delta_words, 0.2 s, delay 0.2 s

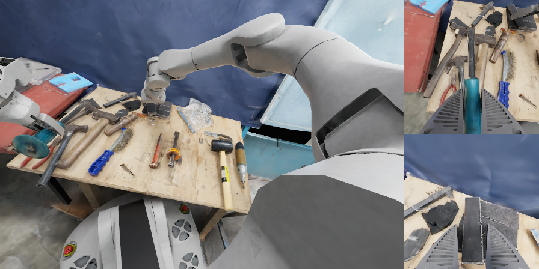R -148 529 717, -18 81 56, 95 0 30, 62. L -376 445 370, 8 92 37, 100 -8 0, 39. Base. Head -27 47. Camera 577, 16 68 71, 97 -23 0

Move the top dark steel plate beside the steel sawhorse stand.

R down 5 near 1 tipaway 0 open 2 L right 0 close 39 B500500500 E500500
